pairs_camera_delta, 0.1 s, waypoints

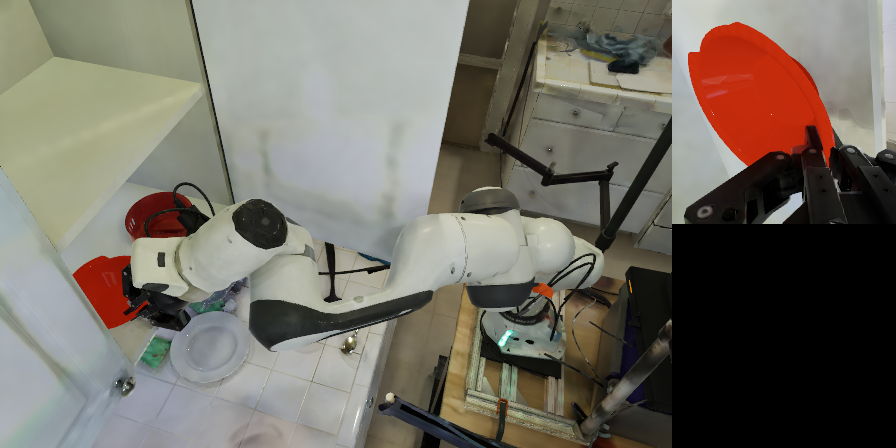R -327 141 797, -70 41 58, 61 76 20, 3. Camera 1214, 0 -67 -74

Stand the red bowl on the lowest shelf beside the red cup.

position x=-2 y=+1 z=-3 rotation rx=-1.3 ry=-0.6 rz=-0.7 grip=-3
